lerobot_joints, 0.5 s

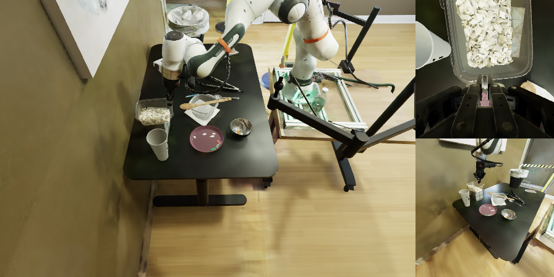R joints 26 34 -4 -91 0 135 17, 687 275 241, 17 4 -99, 8 -100 -3, 10. Camera 464 1075 1037, 3 -60 -80, -100 -5 0
{"j1.pos": 25.6, "j2.pos": 33.9, "j3.pos": -4.2, "j4.pos": -91.2, "j5.pos": 0.3, "j6.pos": 135.2, "j7.pos": 16.7, "grip.pos": 11}

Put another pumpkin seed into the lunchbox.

{"j1.pos": 22.6, "j2.pos": 42.5, "j3.pos": -2.7, "j4.pos": -80.8, "j5.pos": 0.9, "j6.pos": 134.5, "j7.pos": 10.7, "grip.pos": 0}
